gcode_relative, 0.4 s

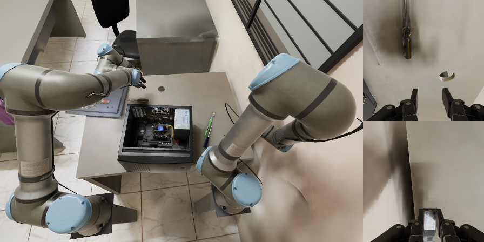R 392 -526 49, 14 -1 -99, 5 100 0, 21. L 711 75 124, -2 -53 -85, 100 -5 1, 41. Camera -59 -14 980, 48 -12 -87, -13 -99 6

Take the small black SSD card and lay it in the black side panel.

T1 G91 G1 X0.0 Y0.0 Z0.0 A0.0 B0.0 C0.0 S0.2
T2 G91 G1 X-39.4 Y-105.6 Z26.7 A-2.3 B0.5 C1.9 S39.9
